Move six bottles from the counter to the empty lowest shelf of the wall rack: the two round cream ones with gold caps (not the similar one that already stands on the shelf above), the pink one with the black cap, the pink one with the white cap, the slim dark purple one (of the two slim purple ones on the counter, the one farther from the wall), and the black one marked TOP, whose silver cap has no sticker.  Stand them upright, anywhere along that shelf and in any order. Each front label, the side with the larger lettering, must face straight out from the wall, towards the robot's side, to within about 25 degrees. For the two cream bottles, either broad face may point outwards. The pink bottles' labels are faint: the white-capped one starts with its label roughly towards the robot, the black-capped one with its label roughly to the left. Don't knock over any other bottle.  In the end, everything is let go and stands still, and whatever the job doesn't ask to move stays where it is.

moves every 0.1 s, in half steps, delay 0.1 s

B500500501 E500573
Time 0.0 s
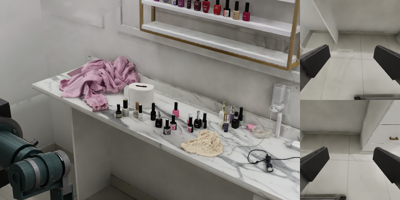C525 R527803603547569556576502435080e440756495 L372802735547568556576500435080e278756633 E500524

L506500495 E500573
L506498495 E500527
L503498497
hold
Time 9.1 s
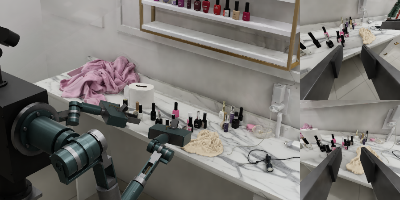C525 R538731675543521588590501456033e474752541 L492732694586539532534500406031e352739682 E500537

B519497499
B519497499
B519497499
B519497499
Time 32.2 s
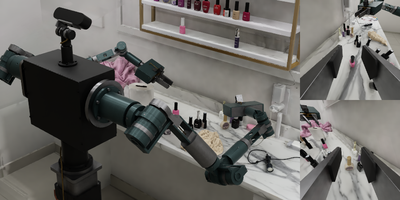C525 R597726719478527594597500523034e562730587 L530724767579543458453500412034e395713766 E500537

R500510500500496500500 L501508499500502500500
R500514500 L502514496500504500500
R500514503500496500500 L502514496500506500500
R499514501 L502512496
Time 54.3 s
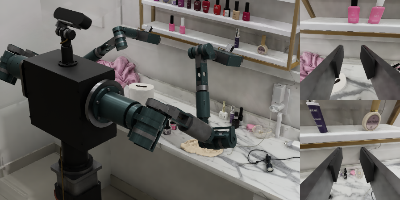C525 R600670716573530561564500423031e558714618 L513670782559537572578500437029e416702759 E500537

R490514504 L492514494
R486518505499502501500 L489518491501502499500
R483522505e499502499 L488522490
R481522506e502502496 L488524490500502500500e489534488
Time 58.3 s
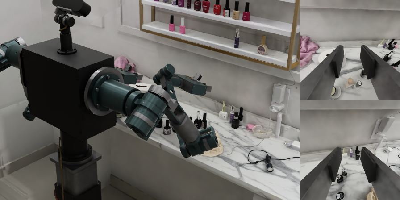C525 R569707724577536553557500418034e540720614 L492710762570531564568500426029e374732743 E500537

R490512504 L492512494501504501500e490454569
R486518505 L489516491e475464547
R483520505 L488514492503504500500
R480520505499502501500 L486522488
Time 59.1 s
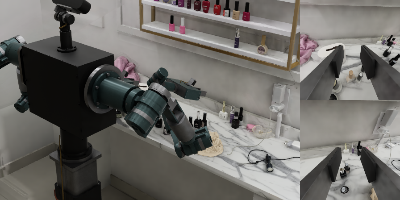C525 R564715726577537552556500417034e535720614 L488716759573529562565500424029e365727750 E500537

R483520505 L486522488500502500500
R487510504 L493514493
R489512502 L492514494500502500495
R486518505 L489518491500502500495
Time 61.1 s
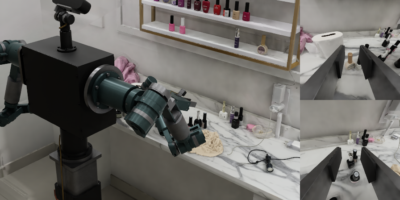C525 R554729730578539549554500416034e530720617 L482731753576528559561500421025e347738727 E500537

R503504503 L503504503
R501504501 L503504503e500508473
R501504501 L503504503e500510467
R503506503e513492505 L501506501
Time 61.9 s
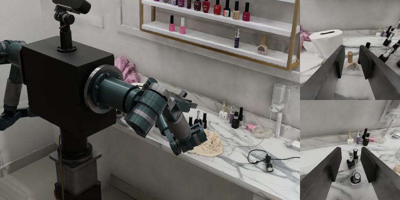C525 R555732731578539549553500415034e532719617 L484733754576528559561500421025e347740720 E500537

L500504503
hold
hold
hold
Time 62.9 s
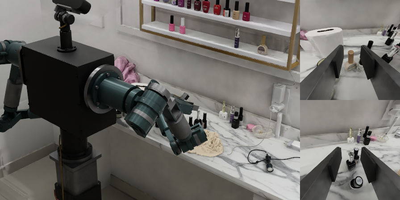C525 R558736732578539549554500416034e532719617 L485737756576528559561501421029e348741717 E500537

R506508503 L505506506e503502486
R508512506 L508508506e506502486
R507510505 L505508506
R507508505 L505506506
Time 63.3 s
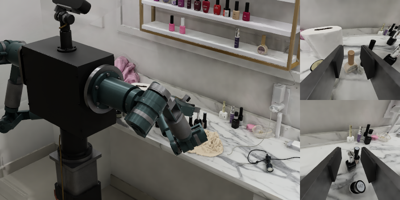C525 R560738733577540549554500416034e532719617 L487739757576528559561500421029e349741716 E500537

R507510505e511492503 L507508507
R508510503e511492503 L507508507
R507504505 L504504504
R506506503 L506504503
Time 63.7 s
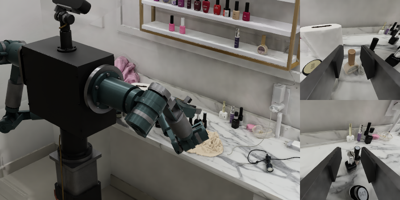C525 R561741734578540549553500415034e533718618 L488741759576528559561500421029e349741717 E500537

R504506502 L506504503
R503506503 L504504504
R503504503 L504504504
R504504502 L503502503
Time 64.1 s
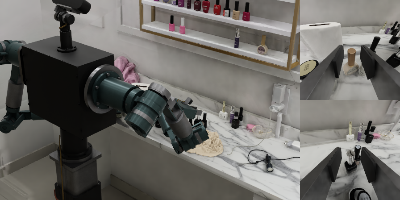C525 R562742734577540549554500416034e533718618 L489743759576528559561500421029e350741717 E500537

R504504502 L503502503
hold
R501502501 L503500503
R503504503 L504502504
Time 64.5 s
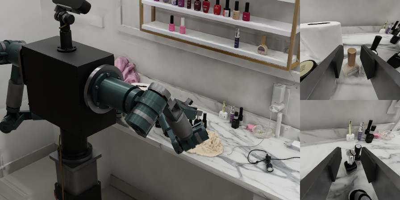C525 R563743735577540549554500416034e533718618 L490743760576528559561500421029e350741717 E500537

R503504503e508492503 L503502503
R504504502e510490505 L503502503
R506502503 L503502503
R503504503 L503502503
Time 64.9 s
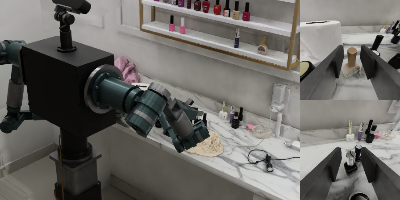C525 R564744735578540549553500415034e534717618 L490744760576528559561500421029e351741717 E500537

R503504503 L504502502
L504502502
R500500500501500501466 L501500501500500500470
R500500500501500501466 L499498501500500500470
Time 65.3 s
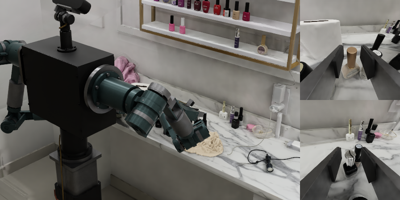C525 R564745736578540549553500415025e534717619 L491745761576528559561500421022e352741717 E500537

R500500500500500500486 L500498500500500500486
R500498500500500500486 L500498500500500500485
R500498500500500500486 L500498500500500500486
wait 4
R500484500 L501484501
R500470500 L500470500
R499440501 L500436500
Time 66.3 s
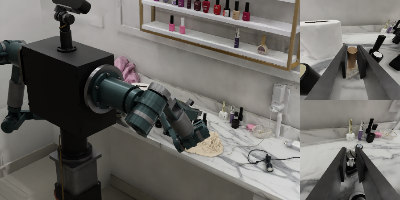C525 R564744736577540549554501416015e535716619 L491743761576529559561500421015e352741718 E500537

R499414501 L500412500
R506402500 L504400504
R510400499 L505398509
R523402493 L513400526501504499490
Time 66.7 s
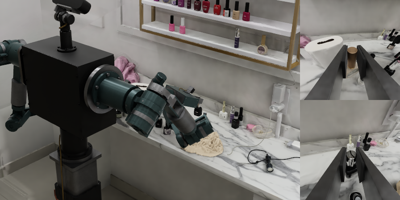C525 R564726735577540549554500416015e539713621 L491726762575529559561501421015e358739725 E500537

R536408486501500499490 L520406539502506496490e538446630
R546410479502500496490 L523408549503506497490e527386714
R552412477 L526404558506506500490
R555412477e531482493 L525402561506506497490
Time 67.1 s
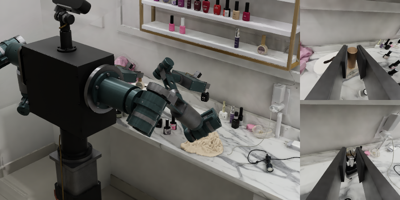C525 R571709733577539550554500416015e545708622 L495709768578529556558499419015e365728748 E500537

R556412476503500497490e529482493 L524408556503506497490
R554414476 L524410556501506499490
R554416476503502497490 L524410556501506499490
R555412477 L523408558503506497490e525454531
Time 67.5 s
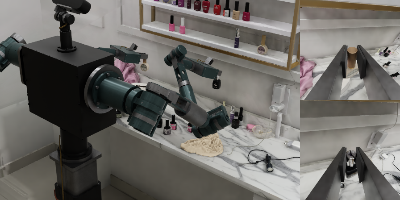C525 R584688727578538550554500416015e553702621 L501688782581527552554499416015e371710767 E500537

R553412478502500496490 L523408558503506497490e526452528
R554412476 L523410558500504497490
R554414476 L524410556501504499490
R552412477503500497490e520468504 L524410556503504497490
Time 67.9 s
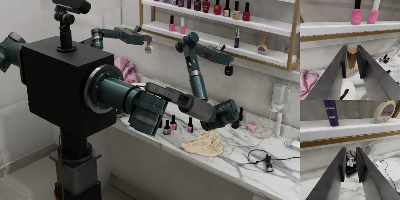C525 R595670722579536551554500416015e560694620 L506670794584526548550499413015e375699774 E500537

R551412478e515468505 L523410555503506497490
R539416492 L519410545
R529412506 L517408533
R518434508 L513432520
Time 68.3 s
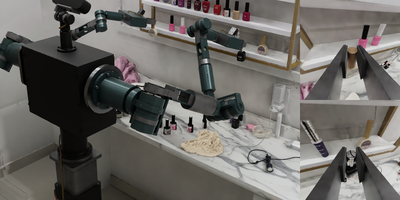C525 R605652719579534550554500416015e564686622 L511651804585525546547500412015e379685780 E500537

R508456506 L509452510
R504478504 L504476504
R501492501 L500492500e507502496
Le507506496
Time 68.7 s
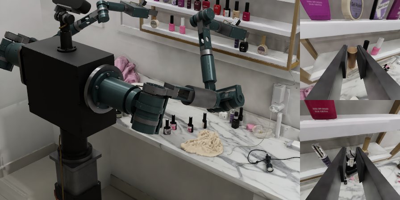C525 R607644721579534551554500416015e564680625 L512643807585524546547500412015e383678781 E500537

hold
hold
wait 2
R507500507 L508500506
R513500515501500499490 L516502512497502500490
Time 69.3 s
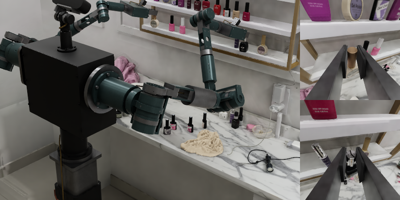C525 R607644721579534551554500416015e564680625 L513643807586524546547500412015e383679781 E500537

R509500510 L512500510
R508500509 L511500509
R509500513 L512502510e517510492
R511502512 L512500510e519510491
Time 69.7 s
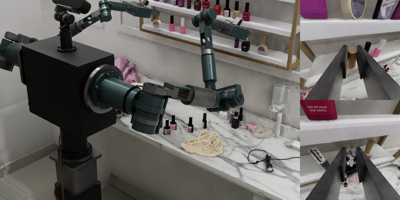C525 R610644724579533551554500416015e564679626 L515644809586525545546499411015e385679780 E500537

R509502510 L511500509
R509500510 L509502510
R508500509 L509502510
R507500507 L507500507
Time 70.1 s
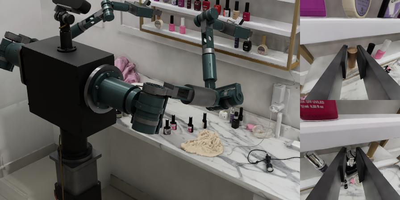C525 R612645726579533551554500416015e564679626 L518645811586525545546499411015e388680779 E500537

R504500504 L504500504
R504500504 L504500504e513510491
R505500506 L505500506e515512489
R505500506 L507500505
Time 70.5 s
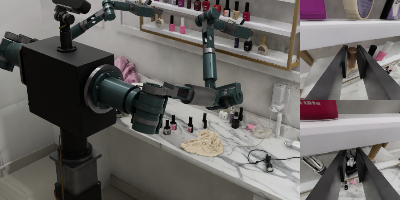C525 R613645727579533551554500416015e563678627 L519644812586524545546499411015e389680778 E500537

R504500504 L505500506
R504500504 L504500504
R504500504 L504500504
R504500504 L504500504
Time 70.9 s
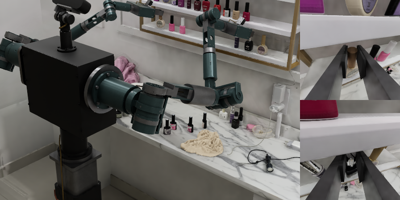C525 R614645728579533551554500416015e563678627 L520645813586525545546499411015e390681778 E500537

L503500503e510508493
R501500501 L503500503e510510491
R503502503 L503504503
R503504503 L503506503
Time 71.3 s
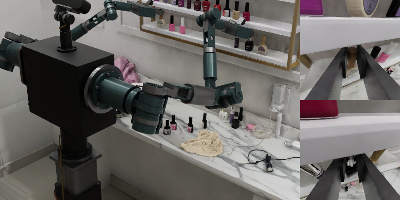C525 R614646729579533551554500416015e563678627 L520645814586525545546499411015e392682777 E500537

R503504503 L503504503
R503504503 L503504503
R503506503 L503504503
hold
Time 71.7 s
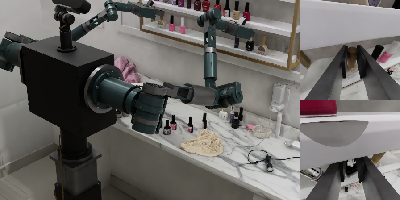C525 R615646730579533551554500416015e563678627 L521646815586525545546499411015e392683776 E500537

R500500500501502499515 L500500500500500500515
R500498500501502499515 L500500500500500500515e506508495
R499500501500500500506 L500500500500500500506e506506495
hold
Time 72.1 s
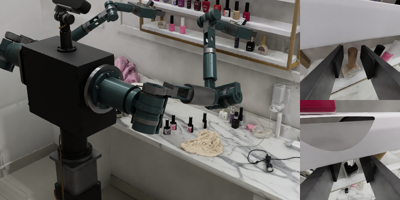C525 R615646730580532551553501415030e563678627 L521646815586524545546499411030e392683776 E500537

hold
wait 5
R492500494 L490498495
R484500488 L482498489503500500500
R479498486 L479498489
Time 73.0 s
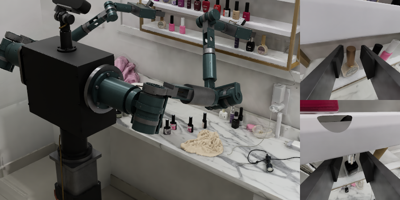C525 R614646729580532551554501416030e563678627 L520646814586524545546500411029e392684776 E500537

R479498486 L479500489
R481498488499500499507 L476500489500500500507
R481500488499500499507 L478500490500500500507
R479498489500500500508 L479500489500500500508
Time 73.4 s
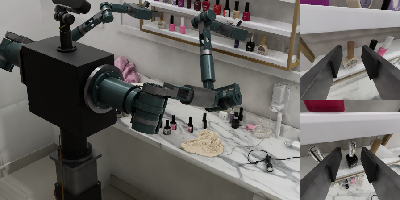C525 R609646726580532551554500416036e562680627 L515647811586524545546500411035e389686776 E500537

R481498488500500500506 L479500489500500500506
R489498494 L489498494
R489500494500500500507 L487498495500500500507
R486500491500500500507 L485500492500500500507
